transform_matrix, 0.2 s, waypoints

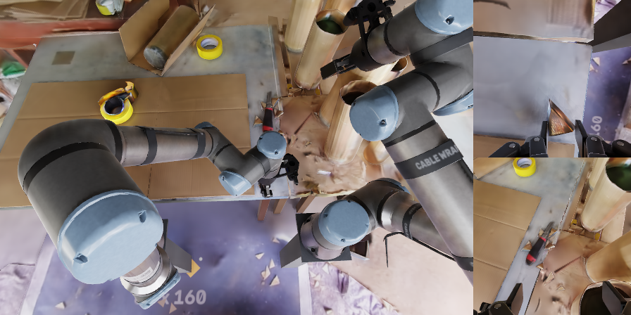R 351 -297 408, 47 17 -87, 34 -94 0, 87. L 177 -114 28, 0 1 -100, -99 -12 0, 34. Camera -159 -20 928, 45 -1 -89, -4 -100 -1
right matrix: 0.813 0.345 0.469 0.351 0.301 -0.939 0.168 -0.297 0.498 0.004 -0.867 0.408; gripper: 0.087
left matrix: 0.117 -0.993 -0.001 0.177 -0.993 -0.117 0.008 -0.114 -0.008 0.000 -1.000 0.028; gripper: 0.034

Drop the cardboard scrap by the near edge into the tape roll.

right matrix: 0.809 0.351 0.472 0.351 0.305 -0.936 0.174 -0.297 0.503 0.003 -0.864 0.408; gripper: 0.088
left matrix: 0.120 -0.993 0.003 0.178 -0.993 -0.120 0.003 -0.115 -0.003 -0.003 -1.000 0.048; gripper: 0.000
